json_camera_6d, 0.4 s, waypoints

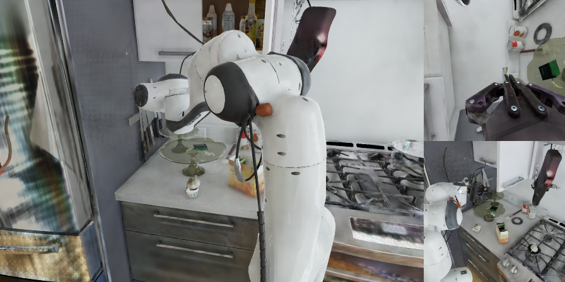R -69 -152 1143, 43 -4 90, -11 99 10, 4. Camera 631, 0 -93 -38
{"arm": {"position": [-0.069, -0.152, 1.143], "rotation": [0.895, 0.140, -0.425, -0.107, 0.989, 0.099], "gripper": 0.004}}

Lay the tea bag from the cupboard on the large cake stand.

{"arm": {"position": [-0.125, -0.034, 1.185], "rotation": [0.919, 0.143, -0.367, -0.189, 0.977, -0.094], "gripper": 0.000}}
